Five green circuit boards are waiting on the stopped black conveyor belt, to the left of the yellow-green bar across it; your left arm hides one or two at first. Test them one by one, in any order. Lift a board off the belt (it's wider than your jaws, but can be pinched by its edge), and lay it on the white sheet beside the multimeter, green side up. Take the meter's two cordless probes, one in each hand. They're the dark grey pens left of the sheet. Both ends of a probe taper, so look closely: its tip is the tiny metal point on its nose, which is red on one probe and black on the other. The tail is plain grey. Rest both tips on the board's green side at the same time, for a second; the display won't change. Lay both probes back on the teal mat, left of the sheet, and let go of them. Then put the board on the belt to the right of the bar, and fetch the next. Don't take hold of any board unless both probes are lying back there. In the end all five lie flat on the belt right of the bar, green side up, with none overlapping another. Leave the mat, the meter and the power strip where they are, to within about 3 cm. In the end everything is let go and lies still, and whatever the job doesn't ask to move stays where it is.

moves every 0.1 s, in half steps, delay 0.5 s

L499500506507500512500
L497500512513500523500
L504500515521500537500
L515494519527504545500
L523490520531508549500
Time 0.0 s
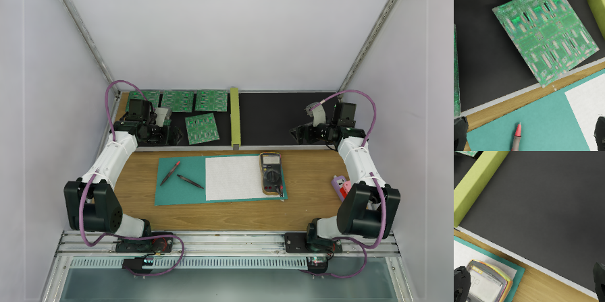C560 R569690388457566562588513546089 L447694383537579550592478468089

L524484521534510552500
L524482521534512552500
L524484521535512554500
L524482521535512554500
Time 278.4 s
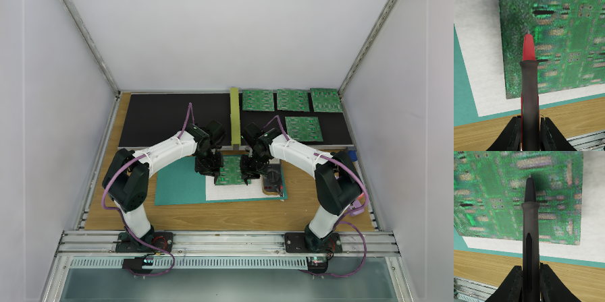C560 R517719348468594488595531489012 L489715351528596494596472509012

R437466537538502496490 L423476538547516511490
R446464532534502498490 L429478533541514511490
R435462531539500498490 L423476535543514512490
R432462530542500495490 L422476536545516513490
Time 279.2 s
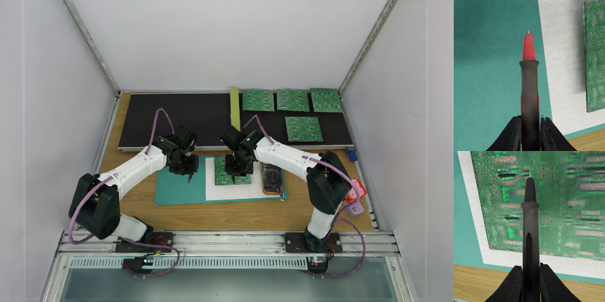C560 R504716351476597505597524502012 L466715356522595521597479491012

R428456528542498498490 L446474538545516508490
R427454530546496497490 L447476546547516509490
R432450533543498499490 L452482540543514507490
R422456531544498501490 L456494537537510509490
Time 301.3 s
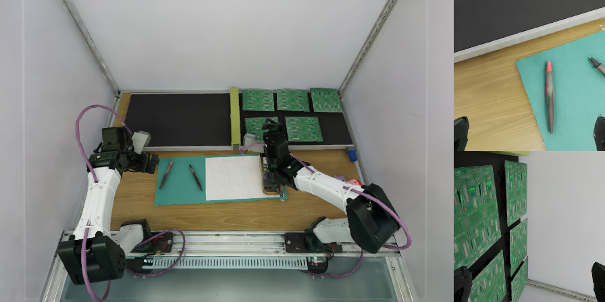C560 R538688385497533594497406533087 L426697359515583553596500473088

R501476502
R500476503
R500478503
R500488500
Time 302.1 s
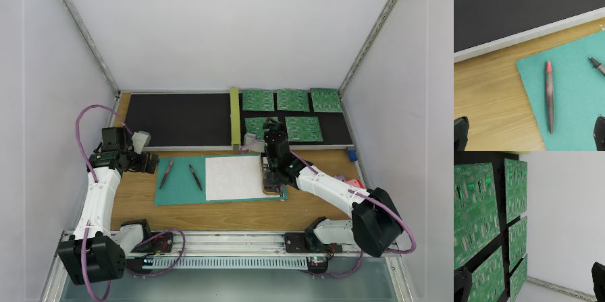C560 R538685384498534594497406534087 L426697359515583553596500473088

hold
hold
hold
hold
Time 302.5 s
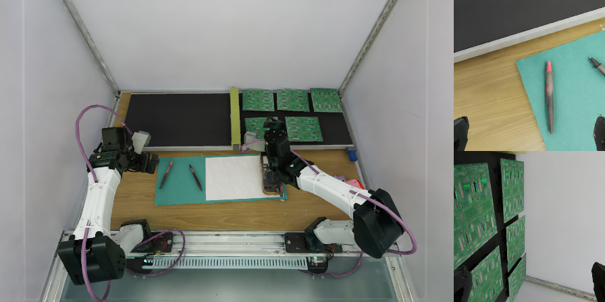C560 R538684384498534594498406534087 L426697359515583553596500473088

hold
hold
hold
hold
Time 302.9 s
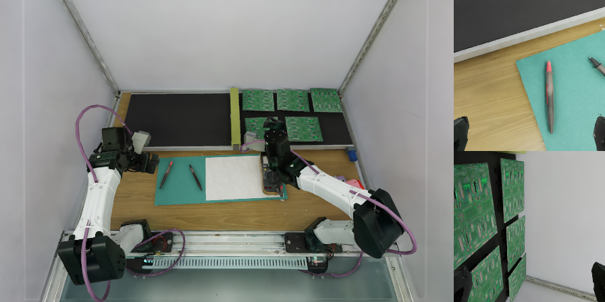C560 R538684384498534594498406534087 L426697359515583553596500473088

hold
hold
hold
hold
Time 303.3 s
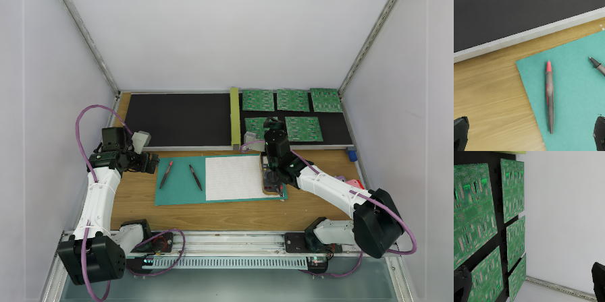C560 R538684384498534594498406534087 L426697359515583553596500473088

done
